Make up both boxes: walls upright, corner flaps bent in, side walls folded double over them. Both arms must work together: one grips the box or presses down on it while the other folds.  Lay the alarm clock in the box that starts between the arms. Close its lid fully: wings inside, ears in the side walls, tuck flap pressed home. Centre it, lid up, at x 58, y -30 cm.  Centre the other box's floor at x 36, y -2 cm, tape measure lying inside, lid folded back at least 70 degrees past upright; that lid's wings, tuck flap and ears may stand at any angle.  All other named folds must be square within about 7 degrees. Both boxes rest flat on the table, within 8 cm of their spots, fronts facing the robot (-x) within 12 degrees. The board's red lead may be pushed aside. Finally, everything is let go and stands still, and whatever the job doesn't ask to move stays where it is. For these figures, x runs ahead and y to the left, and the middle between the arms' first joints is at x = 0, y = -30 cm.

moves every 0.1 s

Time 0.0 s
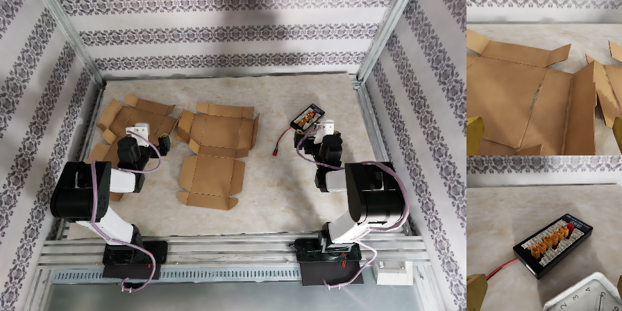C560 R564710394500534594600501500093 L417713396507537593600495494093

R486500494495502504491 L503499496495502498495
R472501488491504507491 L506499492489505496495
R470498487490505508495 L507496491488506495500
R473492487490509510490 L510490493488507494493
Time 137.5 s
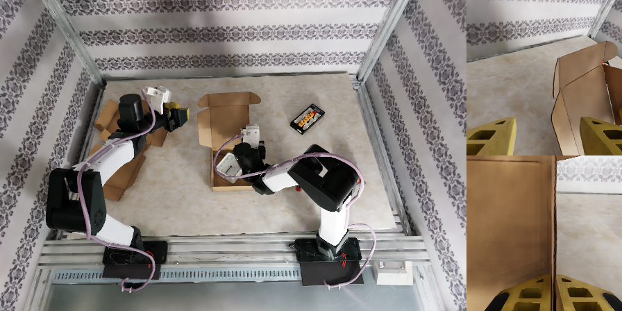C560 R506709392501528596600496500001 L452682402566532568575474439044

R501498500 L509504506504503497500
L508504504503503498500
L507503502503503498500
L506503501502503498500
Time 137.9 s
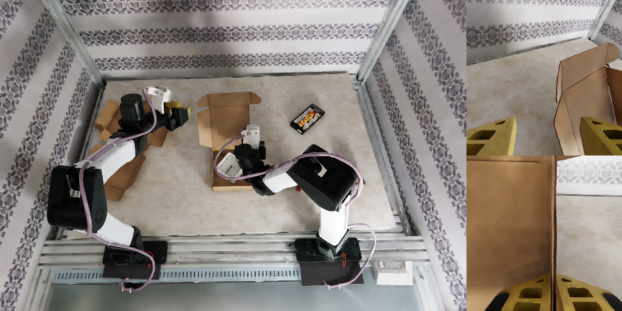C560 R507709392501527596600496500001 L452682403566531569575475439044

L506504501502503498500
L507505501502503498500
L506504500501502499500
L504503499
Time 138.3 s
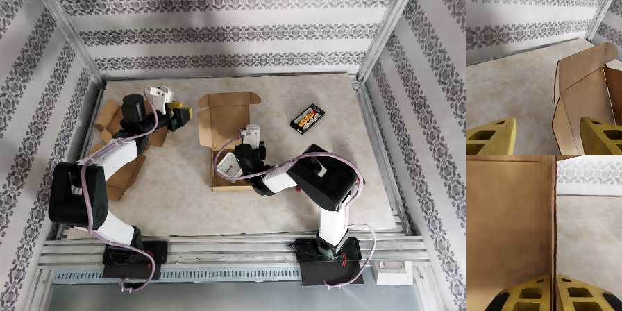C560 R507709392501527596600496500001 L454683403568529568574475437044

hold
hold
hold
hold
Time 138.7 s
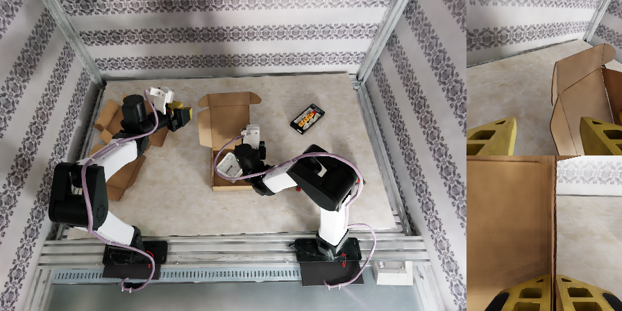C560 R507709392501527596600496500001 L454683403568528567573475437044

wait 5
L509506508494498499500
L516510513489496499500
L517509515488495499500
L513502518492494500500
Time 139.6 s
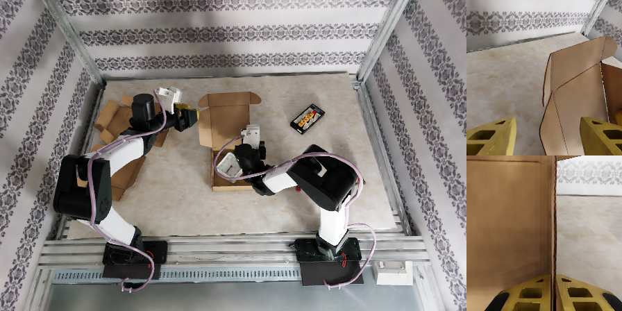C560 R507709392501526596600496500001 L460687404569533564572468439044

L508498518496494500500
L508499517498494501500
L504499513499495501500
L504496512500496501500
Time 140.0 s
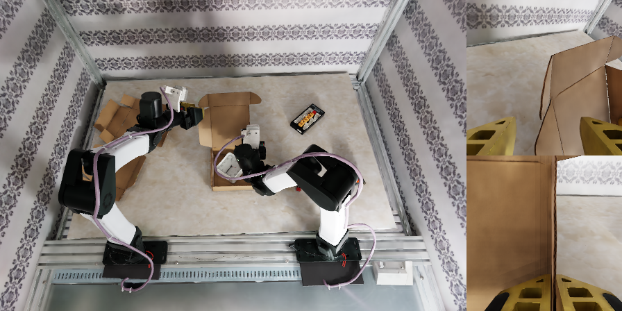C560 R507709392501526596600496500001 L463690406568536564573466441044

L503493513501496501500
L504492514501496501500
L505492514502496501500
L505492514502496501500
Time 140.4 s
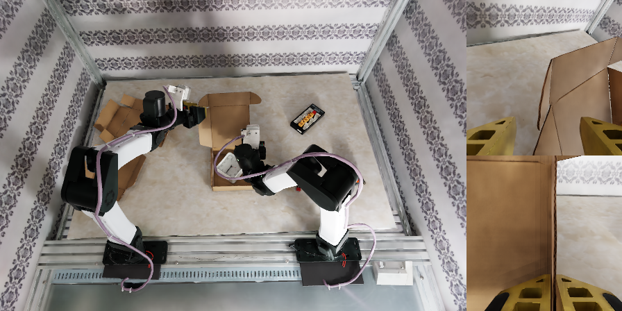C560 R507709392501526596600496500001 L465690408568537564574466442044

L504493514502497501500
L502491513502497500500
L500489511503497500500
L499488510503497500500
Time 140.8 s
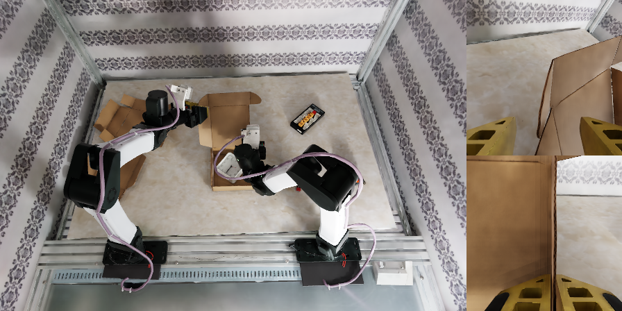C560 R507709392501526596600496500001 L467691409567537564574465442044

L499488509503497501500
L499488509503497501500
L499488509503497501500
L499490508502497500500
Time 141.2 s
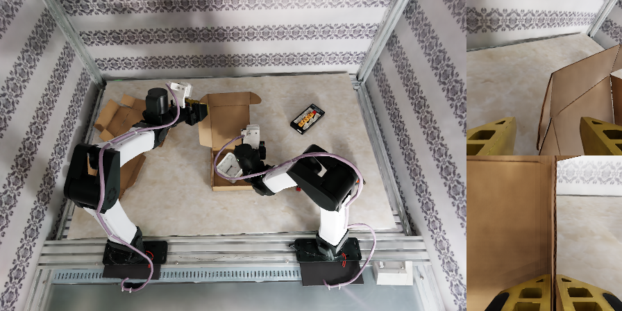C560 R507709392501526596600496500001 L467689411567535566575467442044

L498497504
L499501501
L499502500
L500502499
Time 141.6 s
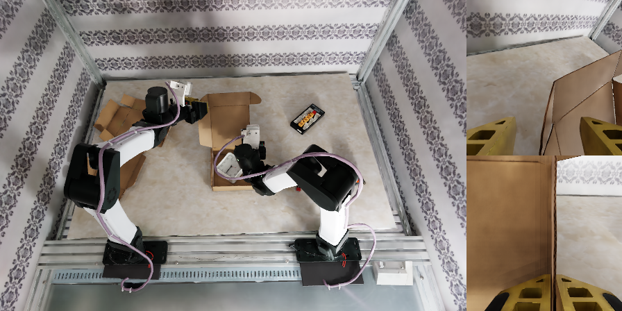C560 R507709392501526596600496500001 L466688411566535567575467443044

L500502499
hold
hold
L500501499500501500489
L501501499500500500489
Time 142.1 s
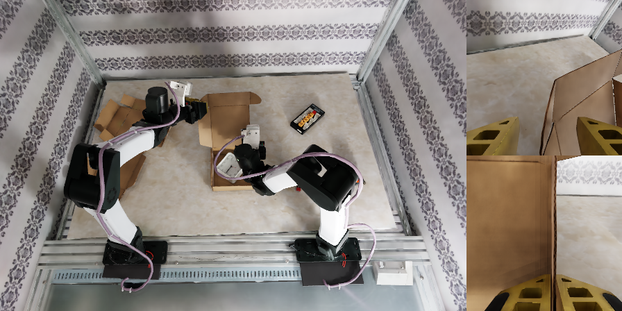C560 R507709392501526596600496500001 L466688411566536567575467443037

L501500499500500501483
L501500499500500501489
L501500499500500500483
L500499499501500500488
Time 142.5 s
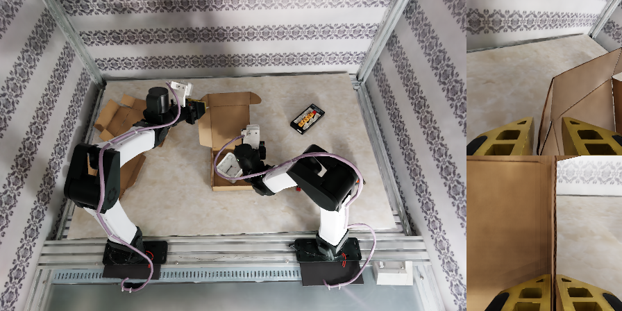C560 R507709392501526596600496500001 L467689411566536566575467443015

L500498499501500500482
L500498499501500500488
L501498499501494503500
L502498498500487507500
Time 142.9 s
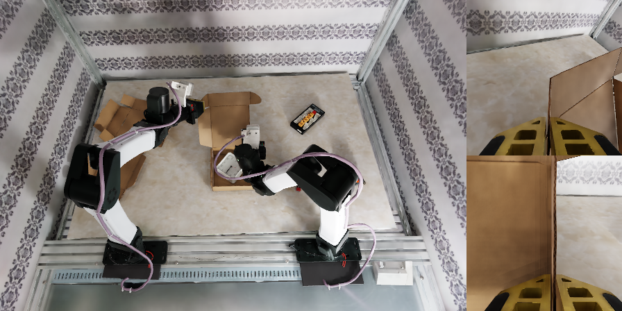C560 R507709392501526596600496500001 L467689411564537568577469445000

L502498497500481509500
L499498496498478510500
L497498495498477510500
R498500500 L497498495497477510500
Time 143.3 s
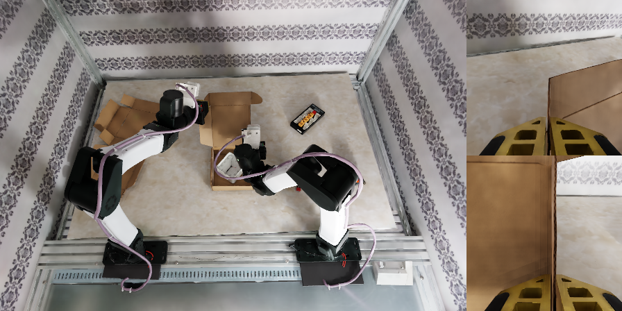C560 R507709392502526597600497498001 L469688411544541580590479461000

R498500500 L497498495497477510500
R498500500 L497498495497477510500
R498500500 L496499496497477511500
R497500500 L496500497497476511500
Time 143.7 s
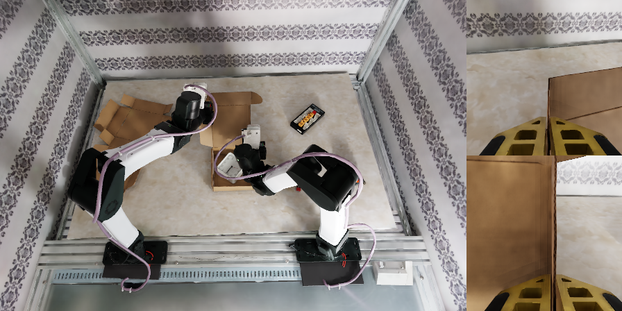C560 R507709392502526597600496498001 L470687410521546586598490481000

R497500500 L496502499498476510500
R498500500 L496503500498476510500
L495502499499482507500
L494502499499489505500
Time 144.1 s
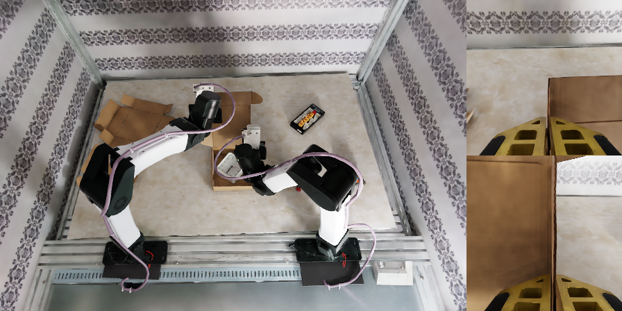C560 R507709392502526596600496499001 L471687410500548588600499500000

L494502498499494503533
L495501499499496502533
L497500500500497501520
L497500501
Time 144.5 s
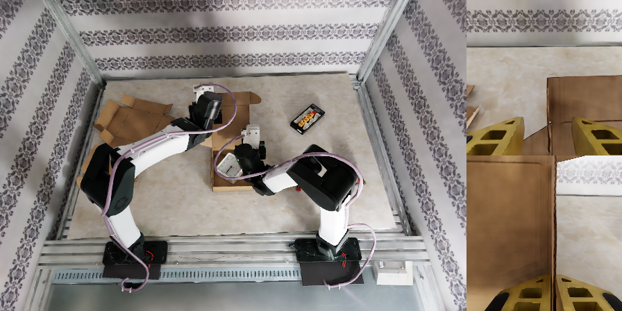C560 R507709392501527596600496500001 L470688410497548588600500503032

L498500501
L498501501
hold
hold
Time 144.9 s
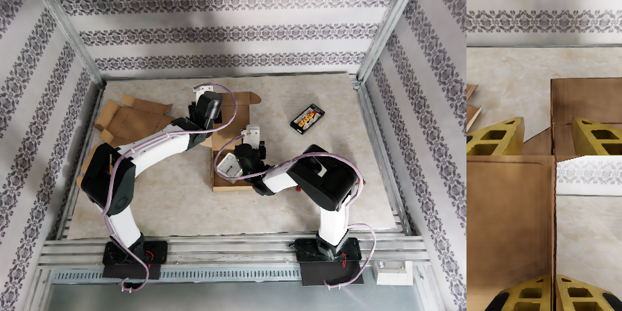C560 R507709392501527596600496500001 L470688410496548588600501505032

L500497492
L501493485
L501489478
L499484473
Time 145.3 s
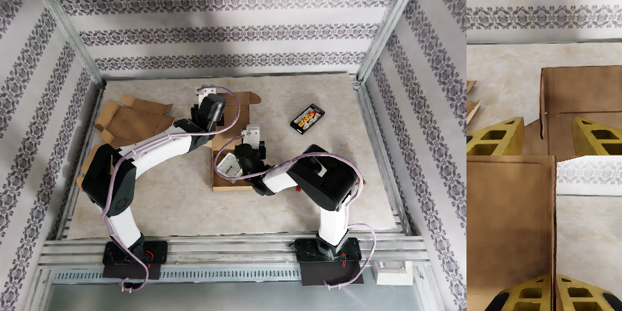C560 R507709392501527596600496500001 L472688407496549587600502504032

L494479471
L491479470
L491487477
L491495485
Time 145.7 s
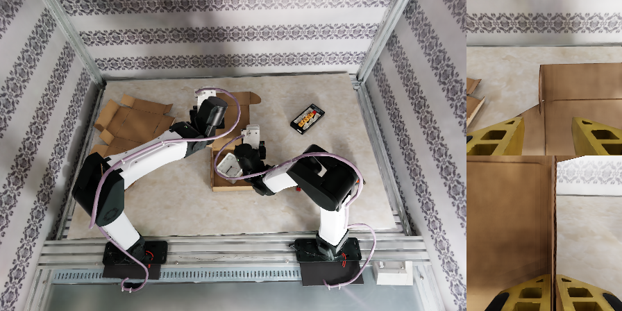C560 R507709392501527596600496500001 L473682401497548588600500504032

L485506486496505496500
L478512484493511492500
L477513481491518488507
L479507484492521484507
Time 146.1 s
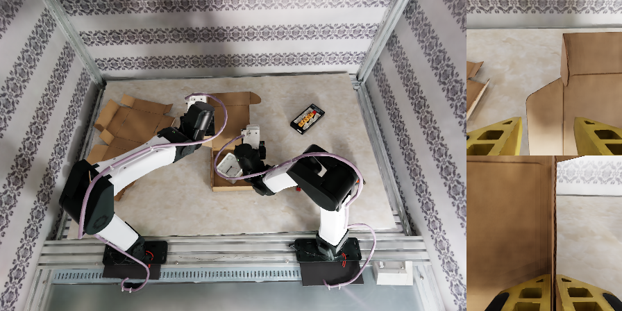C560 R507709392501527596600496500001 L464688396504556583600496499037

L488505484493525482507
L495507483494527481500
L499508484494529481500
L501507485495530481500
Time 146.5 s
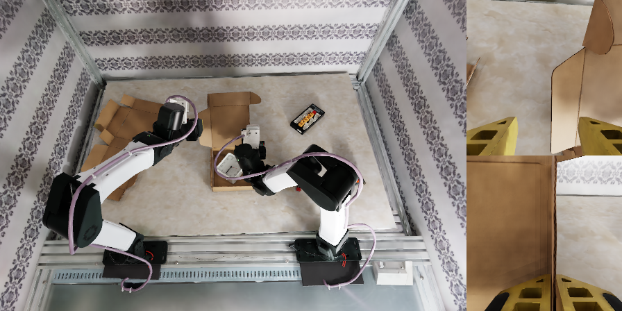C560 R507709392501527596600496500001 L456694393525564573597479485042

L507499489499524485500
L510498489500524485500
L511497491501523486500
L507500492501521486500
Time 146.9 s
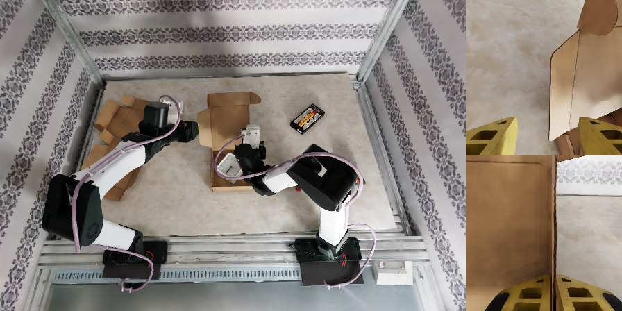C560 R507709392501527596600496500001 L455696392543563564590466473042

L505501493502517490500
L508505492501516491500
L508506493500516492500
L504506494500515492500
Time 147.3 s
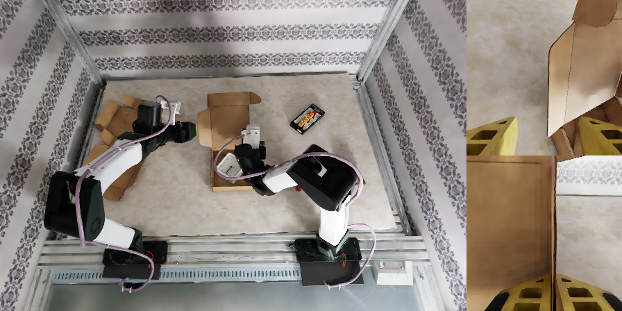C560 R507709392501527596600496500001 L455698391553562557585459466042

L503506495500514491500
L503503495501514491500
L504501495502513492500
L505497495504511493500
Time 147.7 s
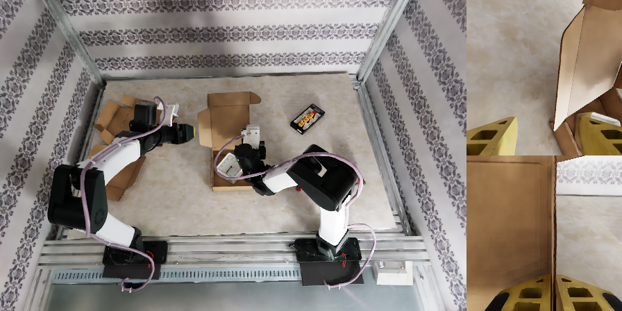C560 R507709392501527596600496500001 L454702391560562551580453463042

L506494496505510494500
L506492496505508495500
L505494497505507496500
L504494498505506496500
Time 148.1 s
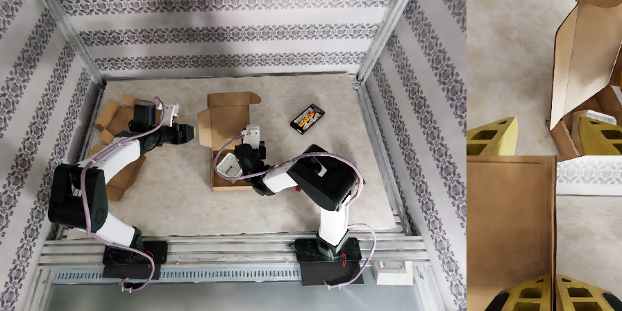C560 R507709392501527596600496500001 L455701390562561550578452460042

L503494498505506497500
L503496497504505497500
L502499496502504498500
L502500496
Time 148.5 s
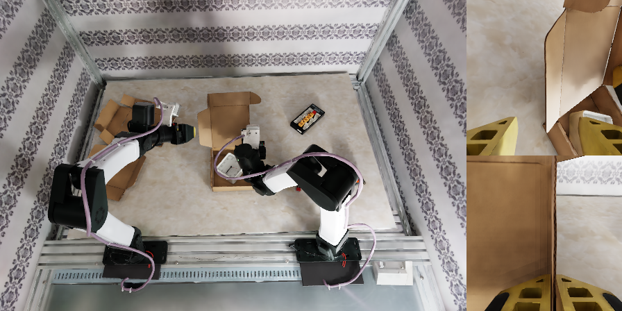C560 R507709392501527596600496500001 L456700390566557549575452455042

L501500498
hold
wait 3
L503504504499499500500
L507508509498499500500
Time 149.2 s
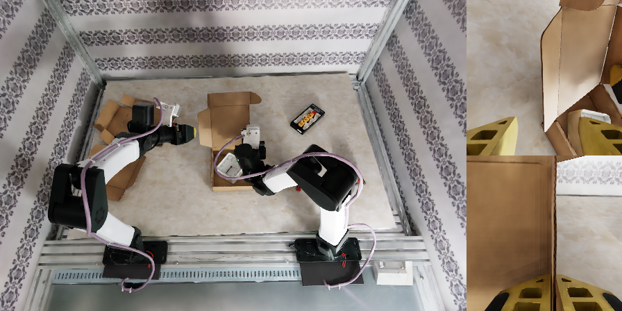C560 R507709392501526596600496500001 L456700390567557548574451454042

L511512513497500500500
L513514516496499500500
L520506518
L526498519
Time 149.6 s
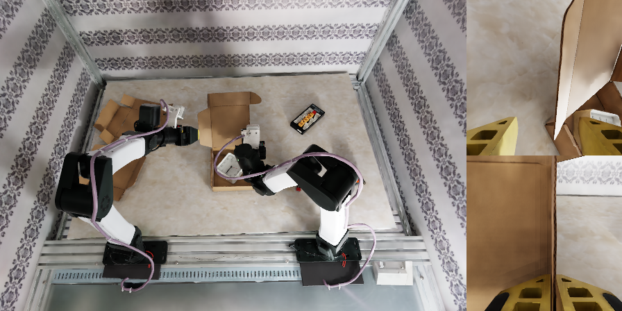C560 R507709392501526596600496500001 L459707392567560544574449456042

L529496520503498500500
L527497520503497500500
L519497518502496500500
L511495515502496500500
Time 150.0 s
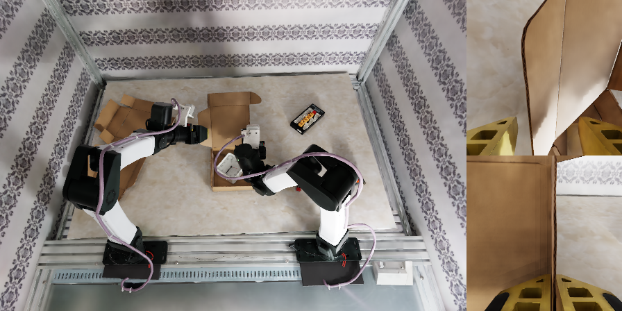C560 R507709392501526596600496500001 L466708394568559543573449455042

L505493513502496500500
L505491512502496500491
L505492511502496500491
L505492510502497500484
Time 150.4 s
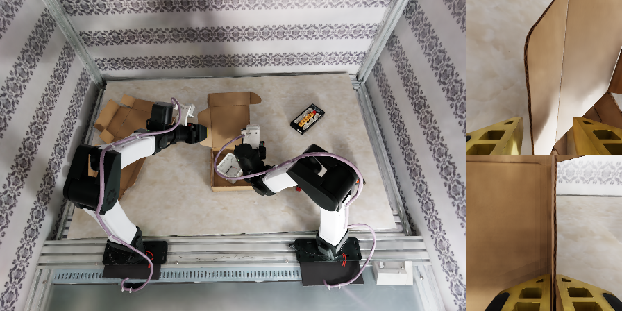C560 R507709392501526596600496500001 L466708395568559544574449455031

L506492509502497501489
L506492508502497501483
L507491508502497501488
L506491508502497500483
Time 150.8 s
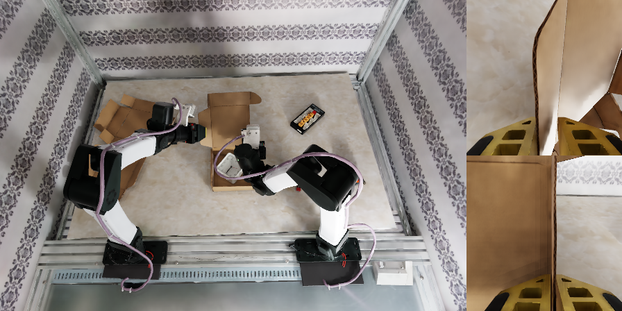C560 R507709392501526596600496500001 L467708394568558544573449455007

L506490508502498500488
L505491507501491506500
L503493508500485512500
L503492507499480517500
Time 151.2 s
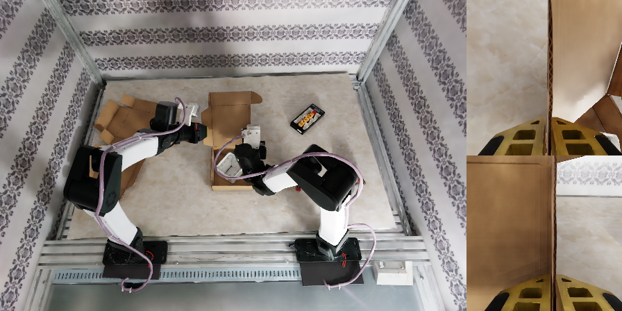C560 R508709392503526597600496498001 L469707395564561547577454456001

R498501499 L502493506499477519500
R496501499 L499493505498475520500
R494502498500497500500 L497494503498475520500
R495501498500497500500 L496494503498475520500
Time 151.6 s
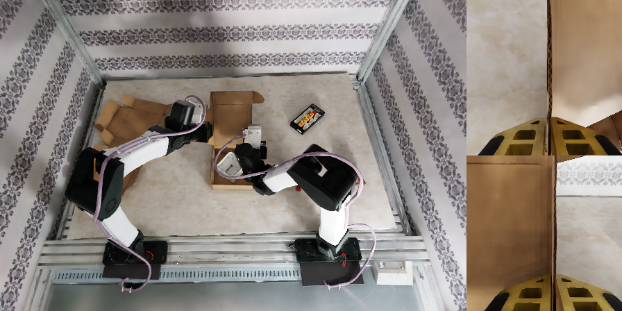C560 R508708392504526597600497496001 L471706395542571557591470471001

R495501498 L496495503498474520500
R495502498 L496496503498474520500
R496502498 L495497504499474520500
R496503498 L495497503499474519500
